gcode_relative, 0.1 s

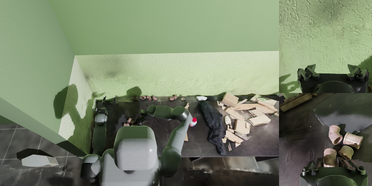R 419 -9 25, -22 58 -79, 96 -1 -27, 35. L 653 219 219, 95 -13 -28, -14 -99 -1, 89. Camera -87 -47 1479, 53 -1 -85, -2 -100 1

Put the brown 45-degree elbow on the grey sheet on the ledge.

T1 G91 G1 X0.4 Y0.1 Z0.4 A0.0 B0.0 C0.2 S23.8
